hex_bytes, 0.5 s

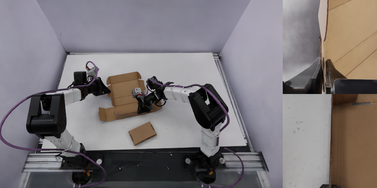R -17 815 373, -78 57 -26, -22 13 97, 2. L -202 793 501, 56 58 59, 79 -59 -16, 2. Camera 862, 0 86 51, 100 0 0

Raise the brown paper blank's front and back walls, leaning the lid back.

6966AA6146F280B8BCFFF731A7B9E073A7438BFFFF
